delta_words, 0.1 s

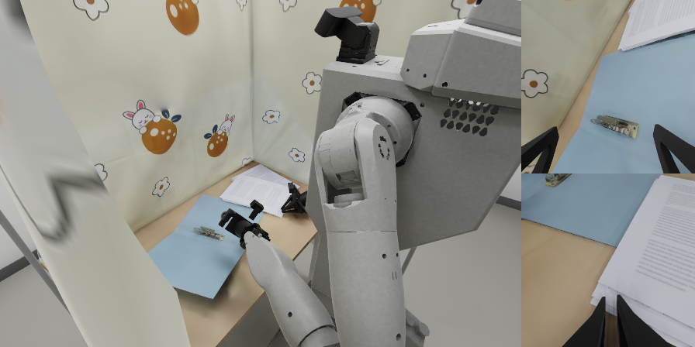R 104 801 886, -84 55 -3, -4 0 100, 11. L -101 696 712, -43 38 82, 70 71 4, 89. Camera 830, 0 56 83, 100 0 0

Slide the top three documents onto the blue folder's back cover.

R left 10 up 15 away 24 cw 5 open 13 L right 18 down 2 away 10 tipnear 3 cw 5 tipleft 3
